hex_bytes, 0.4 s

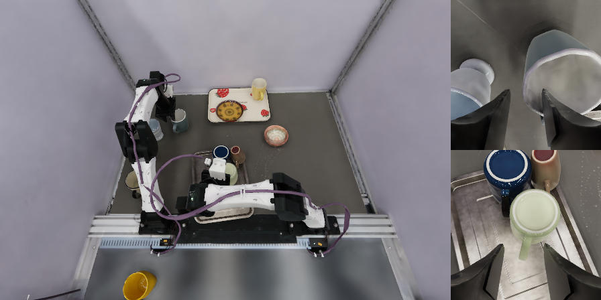R -48 715 263, 19 47 86, 98 -1 -21, 49. L -303 747 596, 2 96 29, 100 -1 -2, 39. Camera 852, -3 88 48, 100 4 0

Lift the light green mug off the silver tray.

7EA8068067F881B7D371182E8016E480782380A88D
